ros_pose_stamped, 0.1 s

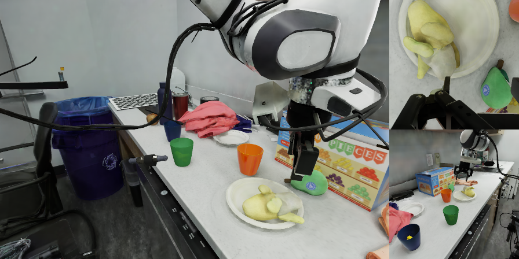R 602 -210 114, 20 12 -97, 85 48 23, 77. Camera 178 -342 357, 63 69 -37, 73 -68 -1
pose: {position: {x: 0.6022, y: -0.2100, z: 0.1143}, orientation: {x: 0.499, y: 0.858, z: 0.104, w: 0.057}}
gripper: {position: 0.0770}

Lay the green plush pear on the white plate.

pose: {position: {x: 0.6528, y: -0.2328, z: 0.1043}, orientation: {x: 0.461, y: 0.870, z: 0.156, w: 0.082}}
gripper: {position: 0.0769}
